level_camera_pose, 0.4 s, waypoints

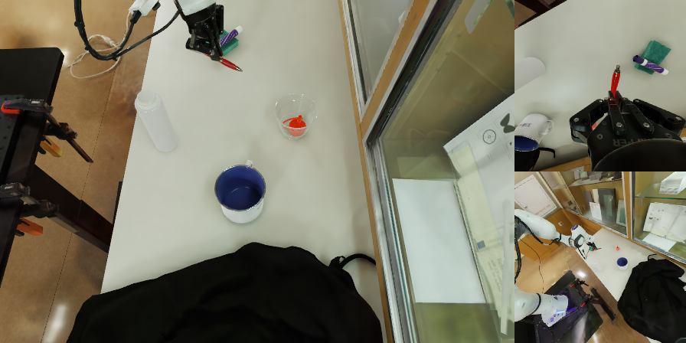R -100 591 604, 18 98 -1, 39 -6 92, 10. Camera 697, -1 89 45, 100 1 0
R475648401518598499539494592010

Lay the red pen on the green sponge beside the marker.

R472647426528594522455493589000
